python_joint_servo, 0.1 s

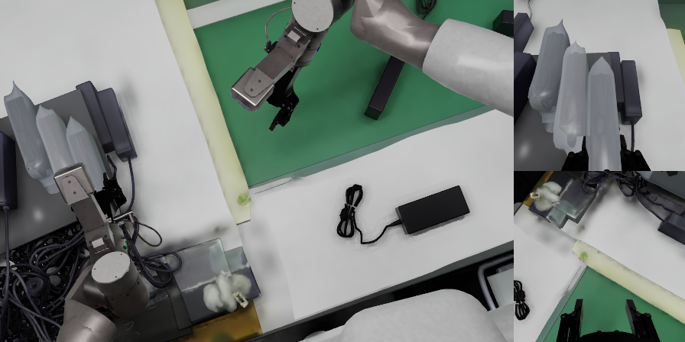R joints 109 13 -125 -60 62 -4 73, 463 9 212, -24 43 -87, 86 50 1, 54. L joints -96 82 122 -129 -102 5 48, 454 324 146, 79 4 -62, 6 -100 0, 32. Camera 141 131 1255, 21 -7 -97, -33 -94 0
right.servo_j([1.895, 0.227, -2.182, -1.043, 1.080, -0.069, 1.270])
right.gripper.move(0.054)
left.servo_j([-1.680, 1.439, 2.138, -2.243, -1.789, 0.094, 0.834])
left.gripper.move(0.032)

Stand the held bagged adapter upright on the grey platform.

right.servo_j([1.854, 0.286, -2.228, -1.010, 0.957, -0.187, 1.243])
left.servo_j([-1.680, 1.439, 2.138, -2.243, -1.788, 0.095, 0.834])
left.gripper.move(0.000)
